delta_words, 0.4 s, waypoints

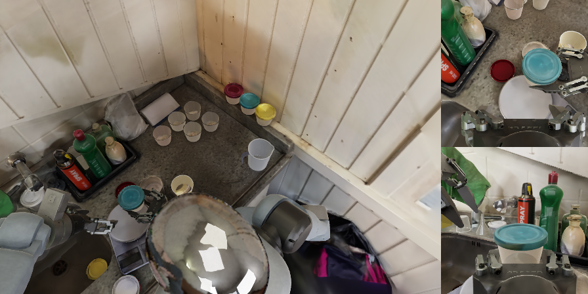R -287 875 373, -92 20 34, 35 0 94, 66. L -344 823 300, 15 88 46, 95 0 -31, 94. Camera 1200, 0 83 55, 100 0 0

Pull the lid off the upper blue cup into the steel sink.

R left 24 down 11 near 24 ccw 4 tipright 1 close 41 L right 14 up 3 away 8 tipaway 1 cw 2 tipright 1 open 1
